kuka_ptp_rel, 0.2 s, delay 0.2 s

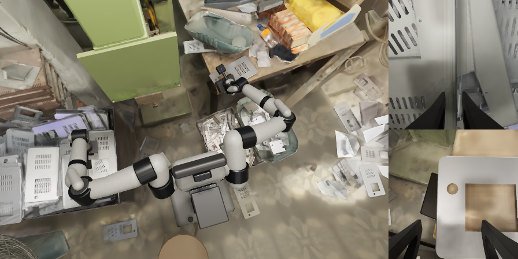R joints -40 68 -50 -106 76 35 12, 493 -274 57, 56 14 -82, 28 -96 2, 61. L joints -54 90 -63 -100 -107 -66 -5, 272 524 90, -3 32 -95, 10 94 32, 16. Camera -88 42 1302, 27 -7 -96, -26 -97 0

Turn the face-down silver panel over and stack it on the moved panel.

R: GRIP(61.9)
L: PTP_REL {A1 0.42, A2 -0.24, A3 -0.04, A4 0.40, A5 -0.23, A6 0.43, A7 0.09}
L: GRIP(17.3)
